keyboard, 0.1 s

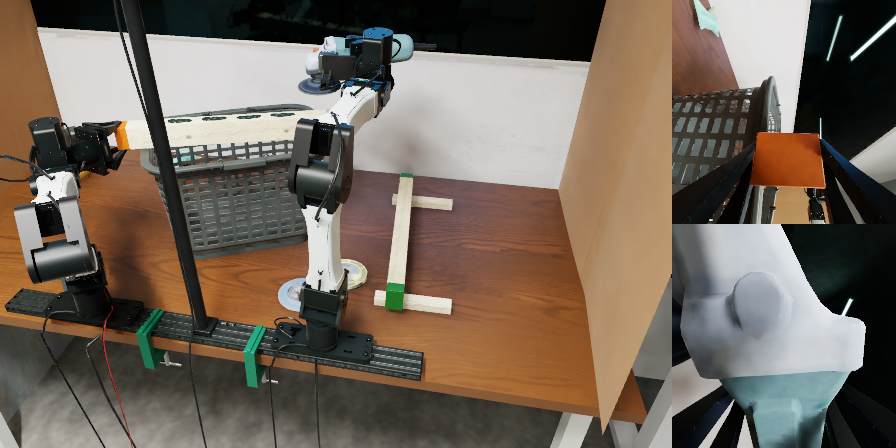R 37 385 1259, -28 -5 96, -2 -100 -6, 62. L -488 547 1157, 49 1 87, -1 -100 1, 54. Camera 853, 0 56 83, 100 -1 0

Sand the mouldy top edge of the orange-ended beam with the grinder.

R> f12 w1 k1 x40 L> x40
